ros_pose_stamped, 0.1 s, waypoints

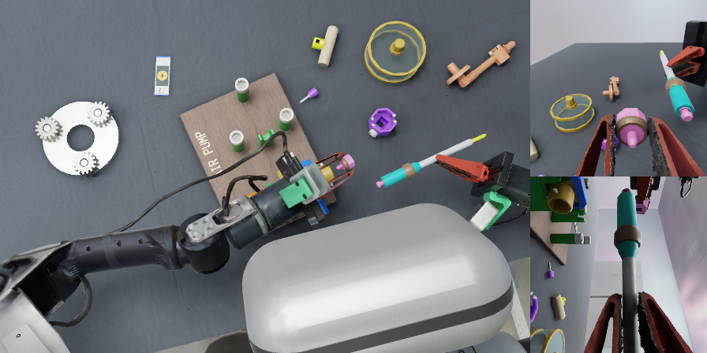R 270 -237 170, 56 83 0, 0 0 100, 9. L 297 -77 193, 27 -95 -13, -96 -26 -11, 21. Camera 166 75 1037, 17 -5 -98, -26 -96 0
right_pose: {position: {x: 0.2696, y: -0.2373, z: 0.1701}, orientation: {x: 0.206, y: 0.675, z: 0.678, w: 0.206}}
right_gripper: {position: 0.0091}
left_pose: {position: {x: 0.2966, y: -0.0771, z: 0.1930}, orientation: {x: 0.576, y: -0.484, z: 0.546, w: 0.368}}
left_gripper: {position: 0.0211}

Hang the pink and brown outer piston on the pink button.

right_pose: {position: {x: 0.2698, y: -0.2375, z: 0.1702}, orientation: {x: 0.205, y: 0.675, z: 0.679, w: 0.204}}
right_gripper: {position: 0.0000}
left_pose: {position: {x: 0.2557, y: -0.1170, z: 0.1963}, orientation: {x: 0.543, y: -0.456, z: 0.539, w: 0.454}}
left_gripper: {position: 0.0000}
